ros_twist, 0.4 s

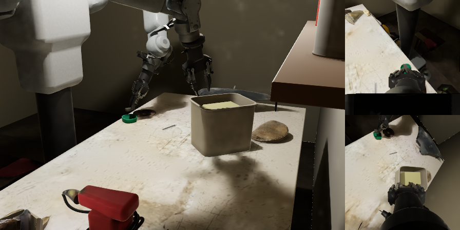R 554 63 218, 9 36 -93, 69 65 32, 42. L 184 238 62, -29 -40 -87, -81 59 0, 17. Camera 872 -959 505, -36 87 -33, 92 38 0

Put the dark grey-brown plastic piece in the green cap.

right_twist: {linear: {x: 0.000, y: 0.000, z: 0.000}, angular: {x: 0.00, y: 0.00, z: 0.00}}
right_gripper: {position: 0.042}
left_twist: {linear: {x: 0.003, y: 0.003, z: -0.024}, angular: {x: -0.01, y: 0.01, z: 0.00}}
left_gripper: {position: 0.000}
